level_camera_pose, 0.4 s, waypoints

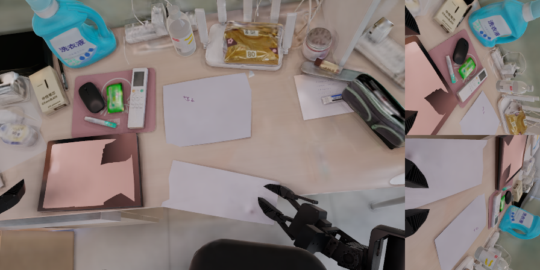R 50 822 95, -71 40 58, 48 -32 81, 29. L -532 675 149, 42 59 69, 84 4 -54, 94. Camera 882, -13 95 30, 99 13 0
R513706274429540558548468581029 L367669287542559569584504446094

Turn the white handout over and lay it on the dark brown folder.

R519707269411521540523445580024
